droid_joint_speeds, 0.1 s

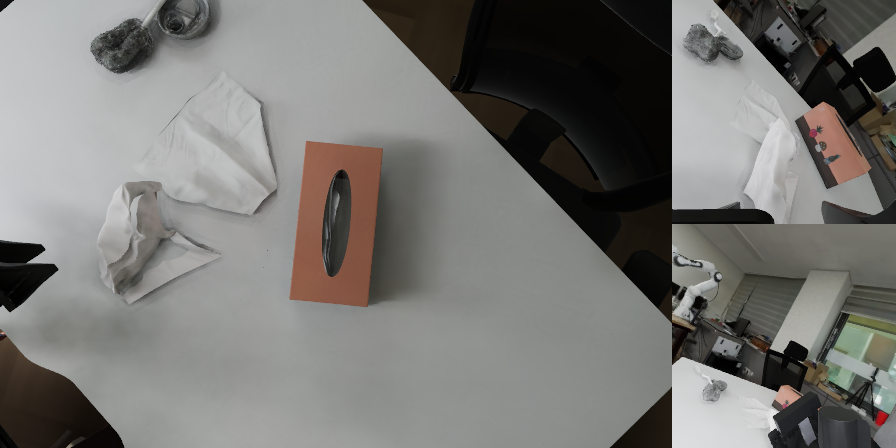R joints 63 121 33 62 61 -25, 294 222 118, 98 -2 -21, 14 -67 73, 74. Camera 588 -94 1220, 6 7 -100, 76 -64 0

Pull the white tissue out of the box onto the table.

[0.00, 0.05, -0.01, 0.08, 0.01, -0.03, 0.01]
